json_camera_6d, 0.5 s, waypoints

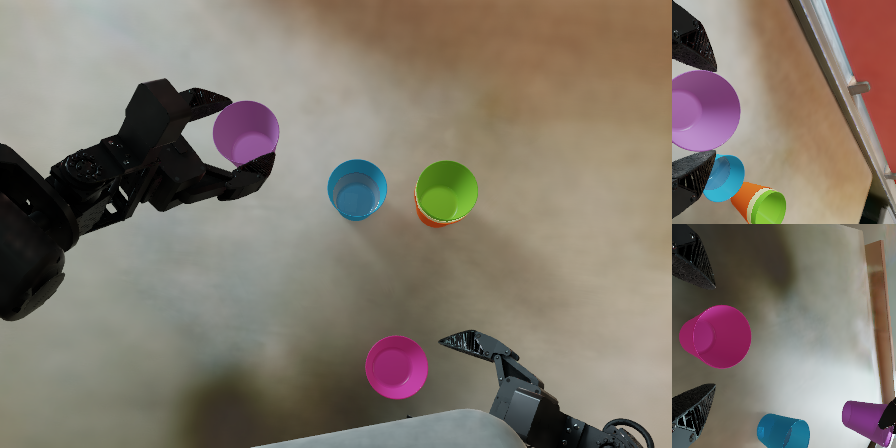R 102 186 913, -72 -21 66, 41 -89 17, 92. L -100 -113 890, 61 -36 71, 63 76 -15, 78. Camera 1046, 0 -19 -98
{"right": {"position": [0.102, 0.186, 0.913], "rotation": [-0.557, -0.399, -0.728, 0.415, -0.894, 0.172], "gripper": 0.092}, "left": {"position": [-0.100, -0.113, 0.890], "rotation": [0.487, -0.536, -0.689, 0.628, 0.763, -0.149], "gripper": 0.078}}

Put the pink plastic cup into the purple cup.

{"right": {"position": [0.102, 0.186, 0.914], "rotation": [-0.556, -0.400, -0.728, 0.416, -0.893, 0.173], "gripper": 0.092}, "left": {"position": [-0.091, -0.113, 0.882], "rotation": [0.491, -0.523, -0.697, 0.611, 0.777, -0.153], "gripper": 0.065}}
